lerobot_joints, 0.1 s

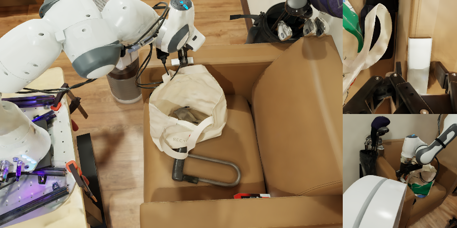R joints -7 54 28 -100 -37 148 50, 615 240 16, 4 8 -100, 16 98 8, 51. Camera 360 -536 1112, 12 45 -89, 96 -28 -1
{"j1.pos": -6.5, "j2.pos": 53.7, "j3.pos": 27.9, "j4.pos": -99.7, "j5.pos": -36.5, "j6.pos": 148.4, "j7.pos": 50.1, "grip.pos": 58}

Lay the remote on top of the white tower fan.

{"j1.pos": -6.7, "j2.pos": 53.6, "j3.pos": 27.9, "j4.pos": -99.7, "j5.pos": -36.4, "j6.pos": 148.4, "j7.pos": 49.9, "grip.pos": 13}
